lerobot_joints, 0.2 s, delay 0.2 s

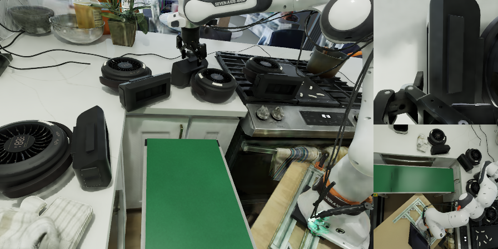R joints -18 33 24 -76 -28 104 -81, 708 -73 123, -2 -26 -97, -100 0 2, 89. Camera 180 637 486, 44 -64 -63, -74 -66 15
{"j1.pos": -18.3, "j2.pos": 33.0, "j3.pos": 23.9, "j4.pos": -75.8, "j5.pos": -27.5, "j6.pos": 104.3, "j7.pos": -81.1, "grip.pos": 100}

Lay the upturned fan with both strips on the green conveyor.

{"j1.pos": -19.0, "j2.pos": 32.5, "j3.pos": 23.4, "j4.pos": -79.3, "j5.pos": -28.0, "j6.pos": 108.6, "j7.pos": -80.1, "grip.pos": 100}
